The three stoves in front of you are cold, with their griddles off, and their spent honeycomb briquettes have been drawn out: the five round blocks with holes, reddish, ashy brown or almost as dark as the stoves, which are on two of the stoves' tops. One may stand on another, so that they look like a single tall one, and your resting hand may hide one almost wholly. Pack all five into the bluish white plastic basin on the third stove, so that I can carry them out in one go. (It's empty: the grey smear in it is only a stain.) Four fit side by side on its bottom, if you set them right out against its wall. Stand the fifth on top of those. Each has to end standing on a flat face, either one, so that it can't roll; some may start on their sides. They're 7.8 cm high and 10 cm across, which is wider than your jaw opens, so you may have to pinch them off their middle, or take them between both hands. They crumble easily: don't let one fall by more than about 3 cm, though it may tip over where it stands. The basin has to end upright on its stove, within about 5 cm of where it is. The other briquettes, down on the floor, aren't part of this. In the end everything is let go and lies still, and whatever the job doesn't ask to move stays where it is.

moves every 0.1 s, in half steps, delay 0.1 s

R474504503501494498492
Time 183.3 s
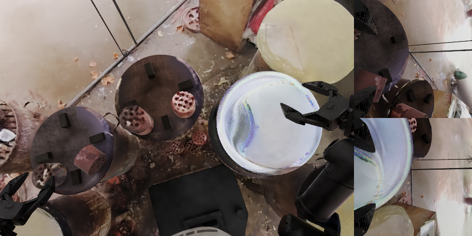C578 R573662304449558563576497565093e569657197 L363664239508559581600500491093e419653141

R449508504502490499492
R407510505502480499493
R379512503501472498500e524494488
R361508498501464498500e542490497
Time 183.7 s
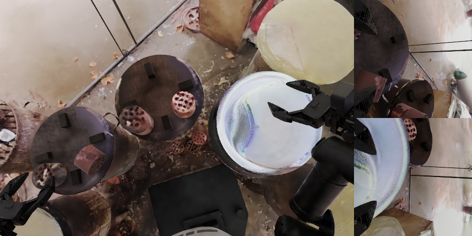C578 R556663306441557557567495574085e569657198 L363664239508559581600500491093e419653141

R362512488497460495500
R360510489497462497500
R358506489496462499500
R359508485496462499500e523488550
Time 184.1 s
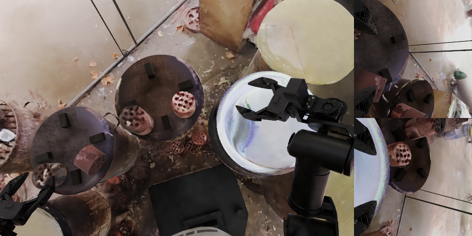C578 R527665303429560538544495590085e573656202 L363664239508559581600500491093e419653141

R361512485498464499500e524486555
R364520480497464497500
R361520477496466499500
R363518478497466497500
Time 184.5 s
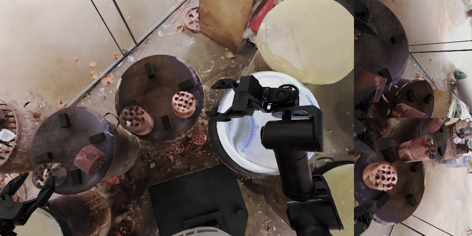C578 R499668300423561517520498598085e572654213 L363664239508559581600500491093e419653141

R361520475497468497500
R362516473499468498508
R363518471499470498508e449484562
R376516475499474498506e454480560
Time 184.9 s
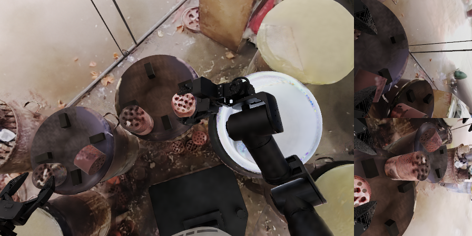C578 R471673294422563499498500600090e562652225 L363664239508559581600500491093e419653141

R391512475499476496500
R422508482501484498500
R447504489501488498500
R476504495e495490519
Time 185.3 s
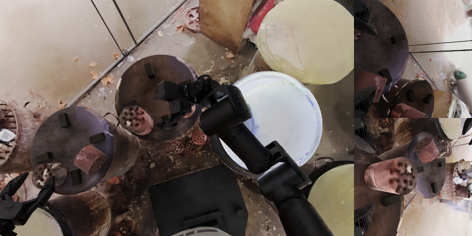C578 R454675290424564488485501599092e555650233 L363664239508559581600500491093e419653141

R492498500e505492512
R503502503
hold
hold
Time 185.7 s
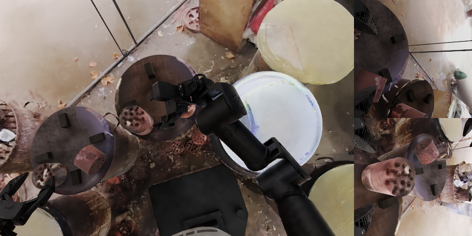C578 R453675290424564488484500599092e553649234 L363664239508559581600500491093e419653141

hold
R485516496
R467532491
R452544484
R450550486e483500501
R460540489e493494509
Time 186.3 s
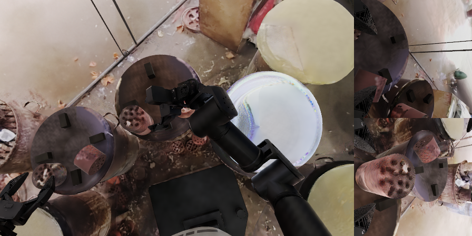C578 R445683288424564488485500599092e550649234 L363664239508559581600500491093e419653141

R475528493
R482512497
R481500495
R482494499e505490518
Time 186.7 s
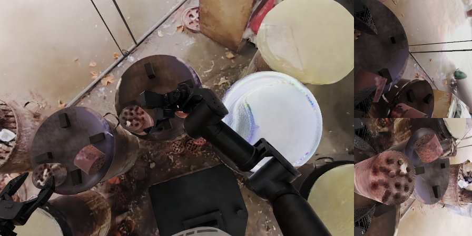C578 R440686287425564488484500599092e549648235 L363664239508559581600500491093e419653141

R484496498e511488520
R494498500
R492498498
R492498498500500500460
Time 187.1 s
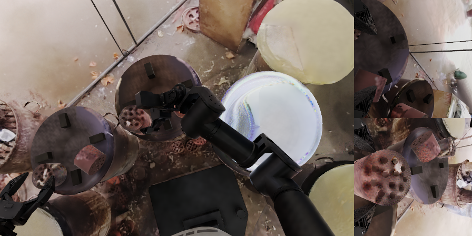C578 R439686287425565488484500599093e549646238 L363664239508559581600500491093e419653141

R494498498499500502460e505496505
R495498496501500502460e507498504
hold
hold
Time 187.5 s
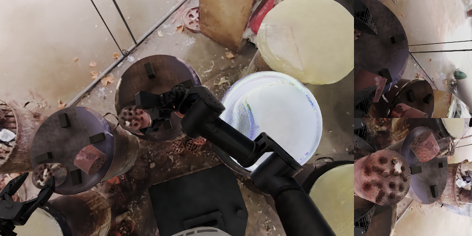C578 R438686287424564488485500599092e550646238 L363664239508559581600500491093e419653141

hold
hold
R498494499
R498490499
R500482500
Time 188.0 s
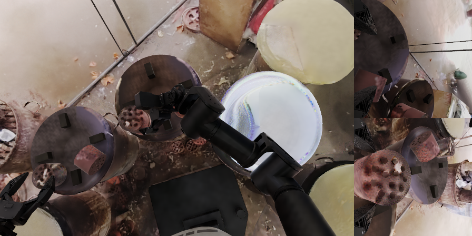C578 R438685287424564488485500599092e550646239 L363664239508559581600500491093e419653141

R499472502
R499472504e512484522
R499476504e514482525
R502486507
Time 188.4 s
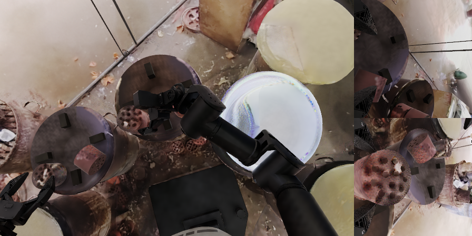C578 R438681286424564488485500599092e551645241 L363664239508559581600500491093e419653141

R499492504
R499496502
R499496502
R499496502
R499496502
R499496502
R499496502
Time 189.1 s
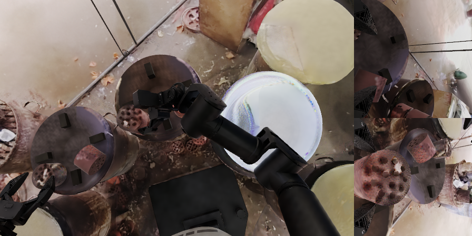C578 R438681287424564488485500599092e552644242 L363664239508559581600500491093e419653141

hold
hold
hold
R524490503499504502490
R547480503499506502490
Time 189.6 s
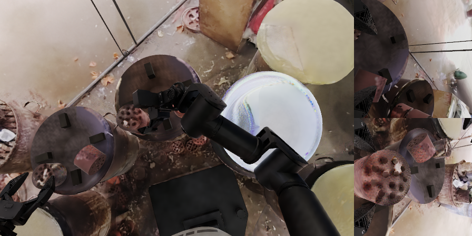C578 R439679287424564489485500599092e555644241 L363664239508559581600500491093e419653141

R585468508499510504490
R609456504498512508490
R625454506498516506490
R628452503498516506490
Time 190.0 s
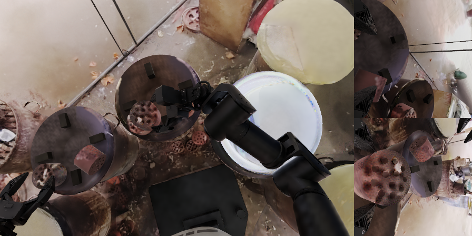C578 R463670288420560496495501600092e572645234 L363664239508559581600500491093e419653141

R628448503500516506490
R630452504501518504490
R630454502499518502490
R632454502500518500490
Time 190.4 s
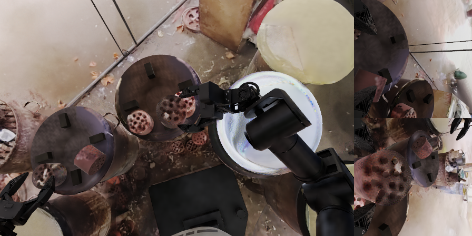C578 R489659288419558505507501600092e588644222 L363664239508559581600500491093e419653141

R634458503500518500490e553492430
R635464501501520498490e544494427
R639476502499524498490
R641484501499522498490
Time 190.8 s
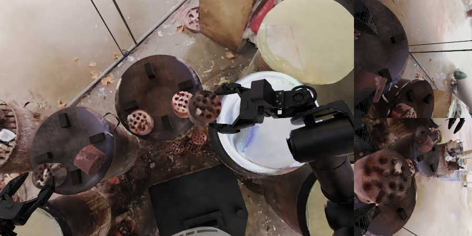C578 R513652288420558515519501598092e597642210 L363664239508559581600500491093e419653141

R645500504497524495490
R642510505498528493490
R627534513496528493490
R612556521496528493490
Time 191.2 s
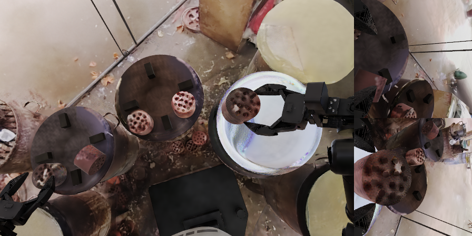C578 R540653290426562528536500593092e601640197 L363664239508559581600500491093e419653141

R584576528495526495490
R559586533495524495490
R533572524495516496490
R519552514497510497490e483514495
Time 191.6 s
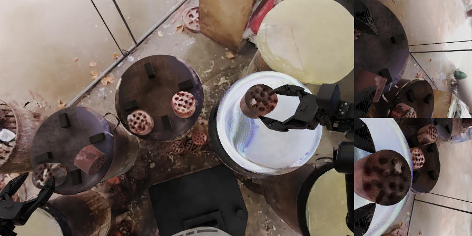C578 R553668296434565538550500586092e600641191 L363664239508559581600500491093e419653141

R511526505e487510496
R502508501
hold
hold
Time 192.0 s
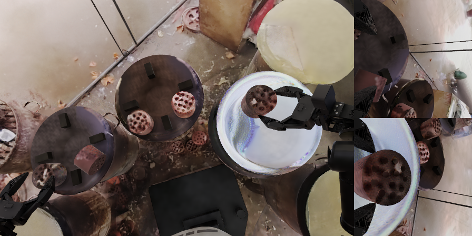C578 R555671297436566539552500585092e598643189 L363664239508559581600500491093e419653141

hold
R501522496
R500544494
R502566492
R504576493
R504578493
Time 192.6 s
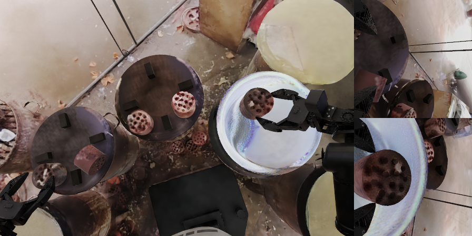C578 R555681297436565540552499586092e596644187 L363664239508559581600500491093e419653141

R504576493
R504560493
R504546493
R501530496
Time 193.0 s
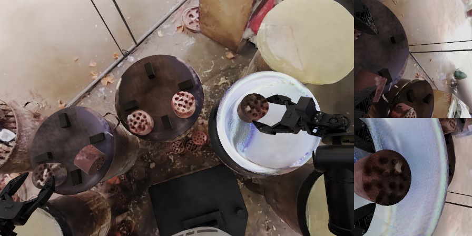C578 R555693296436566539552500585092e594645185 L363664239508559581600500491093e419653141

R501524496
R501512498
R501506498
hold
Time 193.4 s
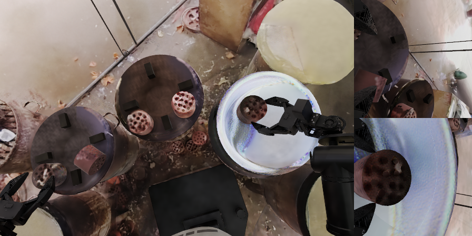C578 R555696296436566539552500585092e593646185 L363664239508559581600500491093e419653141

hold
R502502501500500500514
hold
hold
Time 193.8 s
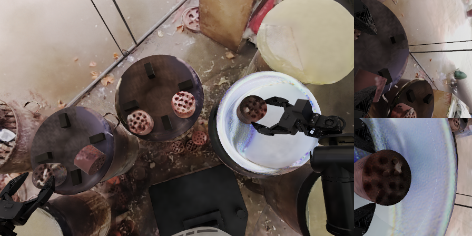C578 R555696296436566539552500585092e593646185 L363664239508559581600500491093e419653141

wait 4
R502500499
R505502497
R507504496
R510506494
R515484490
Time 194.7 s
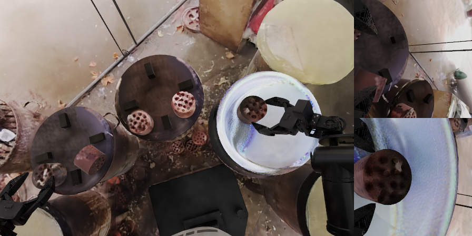C578 R556697296435566539552500585093e594645184 L363664239508559581600500491093e419653141

R520462487
R521442483
R522434481500498500500
R489428487502490501500
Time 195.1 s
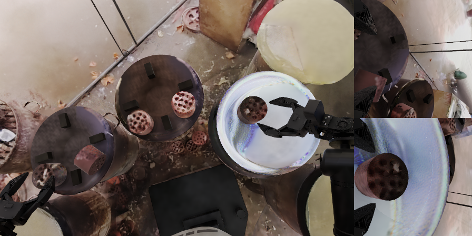C578 R560686293435565539552501586093e596644183 L363664239508559581600500491093e419653141

R459426492504486501500
R416430497508480502492
R389438502509476505492
R371450501509474505493e486518548
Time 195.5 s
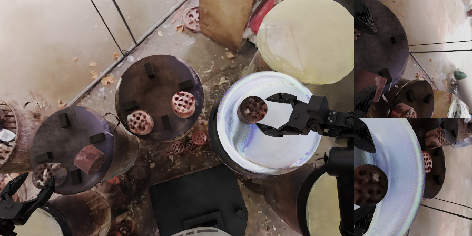C578 R545673292429562533540498591088e597643188 L363664239508559581600500491093e419653141

R370458503509476505500e480520555
R365470499507476506500
R366482497505478504500
R364506495502480501500
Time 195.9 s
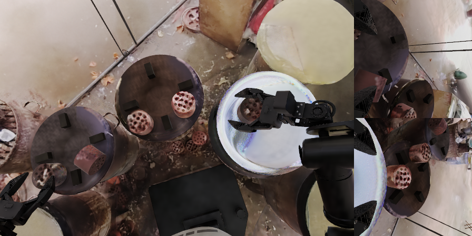C578 R519667293423559524526494596085e593646199 L363664239508559581600500491093e419653141

R367526493500480500500
R372544489498482501500
R375552487496484501500
R376556483494486498500
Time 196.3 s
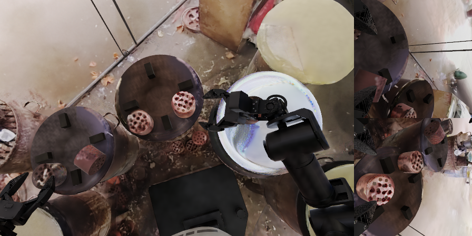C578 R493675292421559514514495599085e584650210 L363664239508559581600500491093e419653141

R377558486495486496500e424522541
R378560482495488496508e419520537
R377560480495488496508
R393554482495490495506
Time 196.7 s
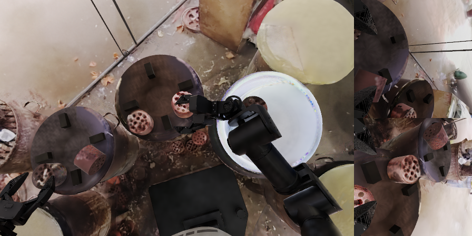C578 R469687289422562506506498600090e570653218 L363664239508559581600500491093e419653141

R407546484495492495500
R433532487497494497500
R455522491497496497500
R478512496
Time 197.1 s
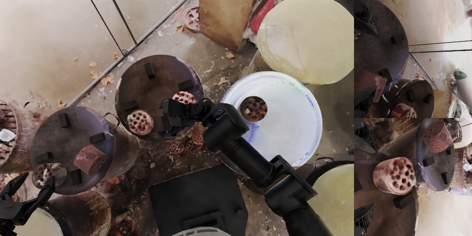C578 R454694287423564502502500600092e560654223 L363664239508559581600500491093e419653141

R490502497e504496509
R501502498e509496507
R502502499
hold
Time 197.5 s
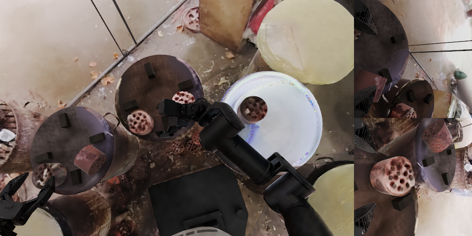C578 R453695287424564501502500600092e559653224 L363664239508559581600500491093e419653141

hold
hold
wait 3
R482516497
R466532495
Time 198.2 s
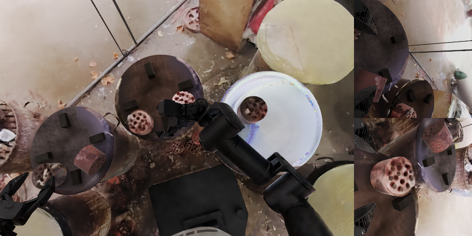C578 R451697286423564501502501600092e557653224 L363664239508559581600500491093e419653141

R457544496
R454548501
R462538502e483492522
R472528503e495490526
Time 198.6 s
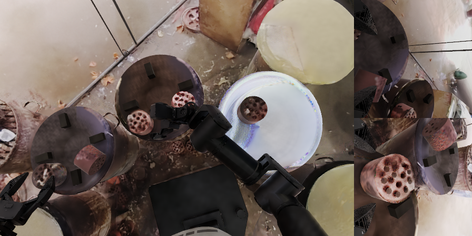C578 R442704285423564501502502600092e553653225 L363664239508559581600500491093e419653141

R485512508
R488502505
R484496504
R487498502e503490519
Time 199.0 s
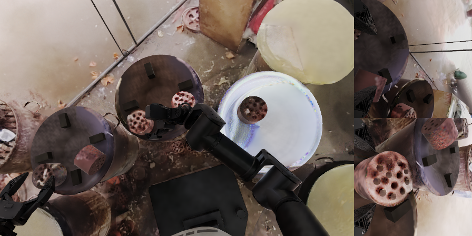C578 R440705286424564501502501600092e551652228 L363664239508559581600500491093e419653141

R489498501e509490521
R495500503
R497500503502500501460
R499500502502500501460
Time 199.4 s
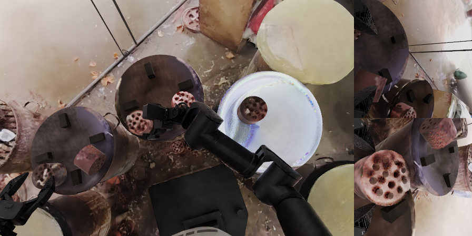C578 R438705286423564501502501600093e551651231 L363664239508559581600500491093e419653141

R499500502502500501460
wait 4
R499496502
R499492502
R499482502e512490518
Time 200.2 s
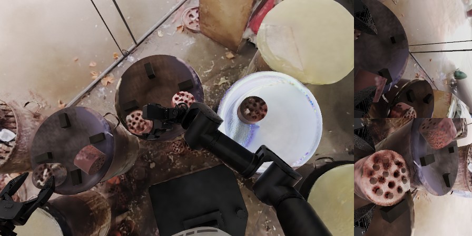C578 R438705286424564501502500600093e552650231 L363664239508559581600500491093e419653141

R499474502e515488521
R498470506
R495474503
R496482501
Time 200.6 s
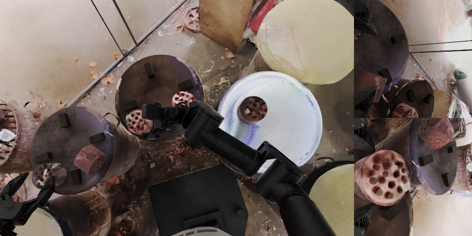C578 R438701286424565502502500600092e553649233 L363664239508559581600500491093e419653141

R498488501
R498492501
R498492501
R498492501
R498492501
R498494501
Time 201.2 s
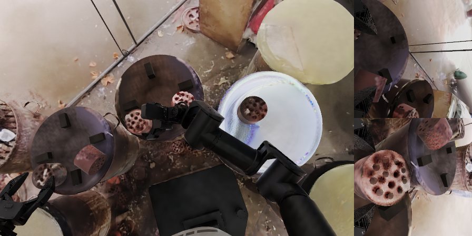C578 R438701286424564502502500600092e554649233 L363664239508559581600500491093e419653141

R499496502
hold
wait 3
R502476501
R504454501
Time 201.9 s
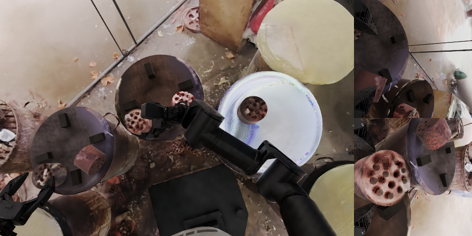C578 R438699286424565501502501600092e555649234 L363664239508559581600500491093e419653141

R531426500501502502490
R563416497499504502490
R590420497499506502490
R600424493501508504490
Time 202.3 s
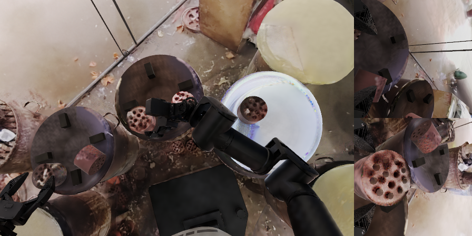C578 R450683285423564503504501600092e564648233 L363664239508559581600500491093e419653141

R608432493501510504490
R611436490501508504490
R615438491501508504490
R616442493501510502490
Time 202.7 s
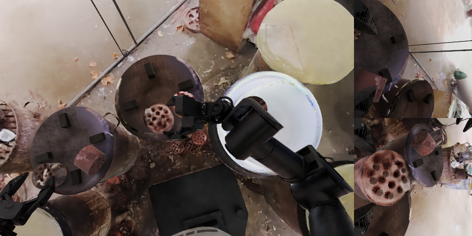C578 R472668283421561507510501600092e581646226 L363664239508559581600500491093e419653141

R618446494502510501490
R619448492502508501490
R623456491500510500490
R627462492500512500490e551484421
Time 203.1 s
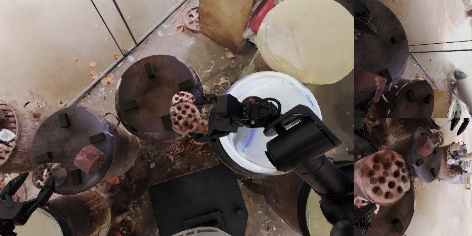C578 R499656281421560512516501599092e597641212 L363664239508559581600500491093e419653141

R631474491501512498490e542486410
R633484492501512498490
R634500488499514496490
R635512484497516495490
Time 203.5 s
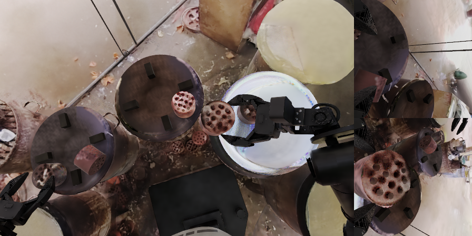C578 R522652279422560518522499598092e603638197 L363664239508559581600500491093e419653141

R623536477495516495490
R617556475496518493490
R582574467493516494490
R554584465493514494490
